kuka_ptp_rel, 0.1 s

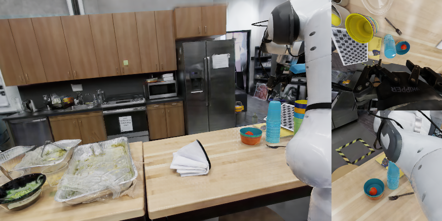R joints -6 15 -37 -98 23 118 -57, 550 -387 289, 26 3 -97, -11 99 0, 88. Camera -206 426 506, 94 -23 -26, -26 -96 -10

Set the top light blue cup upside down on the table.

PTP_REL {A1 -0.24, A2 1.17, A3 0.17, A4 -0.62, A5 1.12, A6 1.33, A7 -0.97}
